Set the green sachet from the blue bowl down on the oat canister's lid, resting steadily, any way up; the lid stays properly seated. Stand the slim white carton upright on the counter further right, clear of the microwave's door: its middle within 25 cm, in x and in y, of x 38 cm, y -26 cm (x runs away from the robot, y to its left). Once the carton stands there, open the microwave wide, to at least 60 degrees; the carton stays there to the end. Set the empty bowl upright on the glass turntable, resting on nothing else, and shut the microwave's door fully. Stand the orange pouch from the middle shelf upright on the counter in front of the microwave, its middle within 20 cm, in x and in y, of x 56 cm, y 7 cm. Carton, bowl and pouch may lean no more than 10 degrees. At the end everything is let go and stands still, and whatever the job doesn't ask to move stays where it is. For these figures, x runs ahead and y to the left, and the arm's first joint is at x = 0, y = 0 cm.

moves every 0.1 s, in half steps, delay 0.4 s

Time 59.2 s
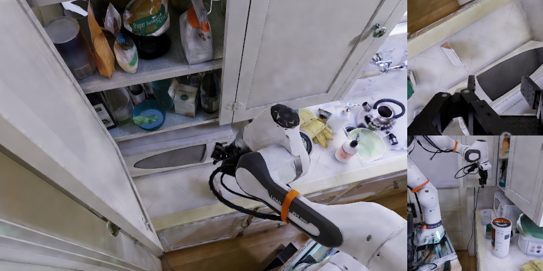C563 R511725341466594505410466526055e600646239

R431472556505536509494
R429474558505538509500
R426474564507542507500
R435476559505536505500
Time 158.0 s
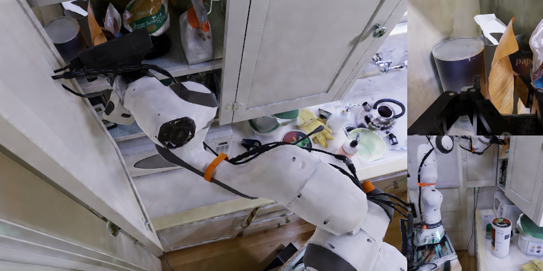C563 R434633381441522578581512558044e567650276

R504494527502516502488
R499494522502514502482
R495494518502512502492
R492494515502508502493
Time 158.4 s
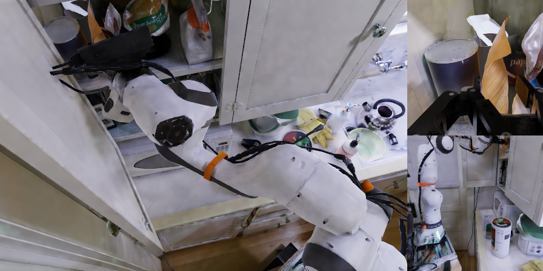C563 R436633383445522580583511554043e567650276

R490494515502508502500
R490494515502506502500
R490494515502506502500
R490496513502504502500
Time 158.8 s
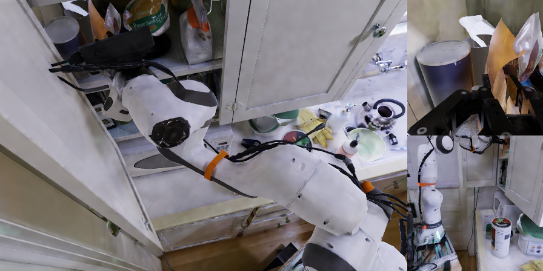C563 R437633385448522582585511551023e567650276

R490496511
R493498507
R498498502
hold
